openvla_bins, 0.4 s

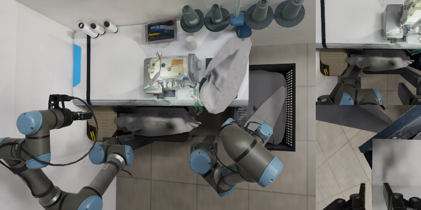R 566 273 1527, 0 44 90, 58 -73 36, 32. L -334 40 1065, 29 -8 96, 96 0 -29, 87. Camera 1655, -28 -3 -96

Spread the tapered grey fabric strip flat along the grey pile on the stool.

129 129 130 128 128 128 93 128 128 128 128 128 128 254
